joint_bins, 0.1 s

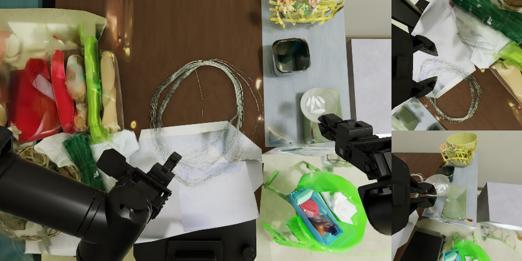R joints 15 -64 13 -122 -147 -26 -46, 403 -357 147, 46 7 -89, -88 -13 -46, 3. L joints -83 30 -126 -135 -149 -69 6, 267 75 104, 20 -13 -97, 80 -55 24, 68. Camera 301 -1 852, 11 0 -99, 0 -100 0

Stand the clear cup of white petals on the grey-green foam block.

134 127 123 129 125 130 132 0 128 128 128 128 128 128 128 191
